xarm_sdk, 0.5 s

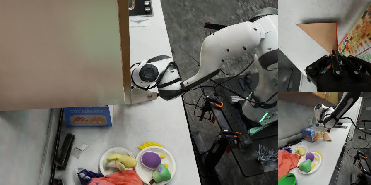R 657 -184 117, 12 -59 -80, 99 8 9, 9. Camera 793 631 1064, -14 -61 -78, -98 21 1
arm.set_servo_cartesian([656.8, -184.1, 116.7, 173.5, 36.3, 90.5])
arm.set_gripper_position(82)

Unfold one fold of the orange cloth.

arm.set_servo_cartesian([656.6, -140.5, 118.1, 178.7, 61.0, 94.0])
arm.set_gripper_position(0)
